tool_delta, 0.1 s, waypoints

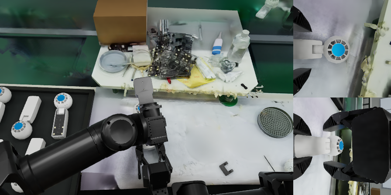R 5 714 287, -19 24 95, 98 0 19, 40. L -3 691 335, -7 91 41, 98 -1 19, 69. Camera 743, 0 84 54, 100 0 0

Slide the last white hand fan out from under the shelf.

R500500500500500500460 L494498515501501500501
